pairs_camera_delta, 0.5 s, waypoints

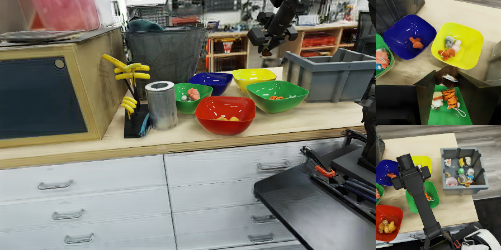R 299 -295 827, -15 44 88, 94 -22 27, 30. Camera 387, -6 -87 -48

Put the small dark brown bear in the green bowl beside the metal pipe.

position x=-202 y=+42 z=+17 rotation rx=+7.4 ry=-20.4 rz=-8.1 grip=-4
